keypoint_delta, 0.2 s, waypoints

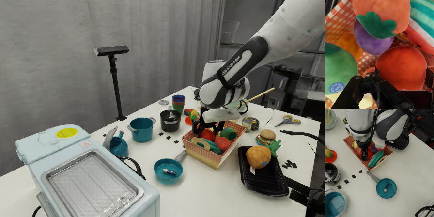R 199 497 675, 0 100 -1, -98 0 -18, 68. Camera 563, 0 46 89, 100 -1 0

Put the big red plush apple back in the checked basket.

R500500500519500503481500497
